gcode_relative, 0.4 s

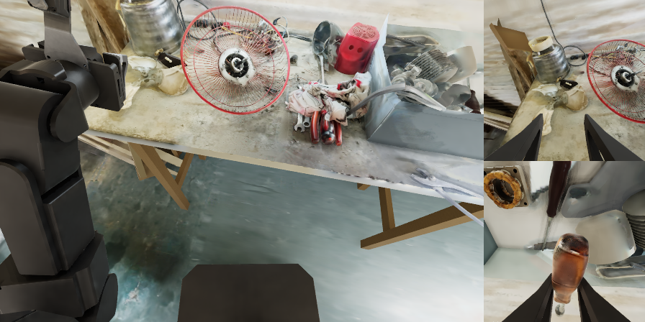R 672 -566 172, 26 -7 -96, 15 99 -3, 24. L 532 237 218, 96 -4 -27, -10 -97 -22, 44. Base. Camera 216 26 432, 50 0 -87, -1 -100 0

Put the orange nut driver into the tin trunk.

T1 G91 G1 X-19.0 Y-42.5 Z-95.5 A-0.7 B1.8 C-2.0 S0.0
T2 G91 G1 X0.0 Y0.0 Z0.0 A0.0 B0.0 C0.0 S45.4
M100 (base) 0.0 0.0 -0.3
